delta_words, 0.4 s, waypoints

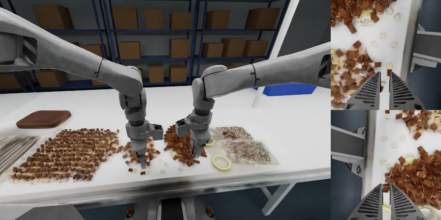R 133 498 430, 0 100 3, -20 -3 98, 19. L -103 526 403, 0 100 1, 23 0 -97, 23. Base. Camera 577, 0 51 86, 100 0 0

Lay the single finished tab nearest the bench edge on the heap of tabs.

R left 8 up 12 away 45 tipaway 1 close 5 L right 3 down 2 near 4 tipaway 0 close 1 B500500500
